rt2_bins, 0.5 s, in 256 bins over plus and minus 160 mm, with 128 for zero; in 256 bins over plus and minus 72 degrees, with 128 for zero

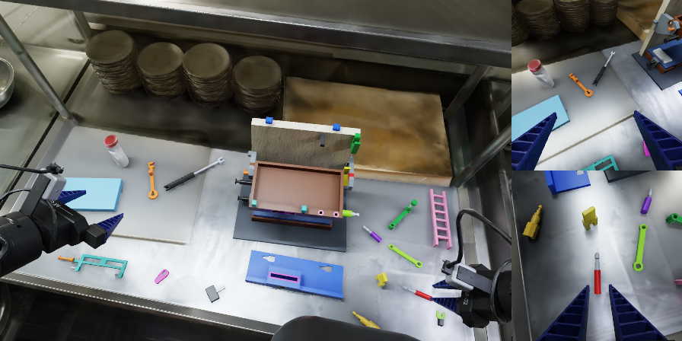R 332 -302 46, 13 52 -84, 98 -22 1, 28. L 342 425 190, 76 -29 -58, -34 -94 2, 103. Camera 95 54 851, 50 10 -86, 19 -98 0

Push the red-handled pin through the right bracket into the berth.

0 128 131 118 128 128 127 174 128 128 128 128 128 128 0
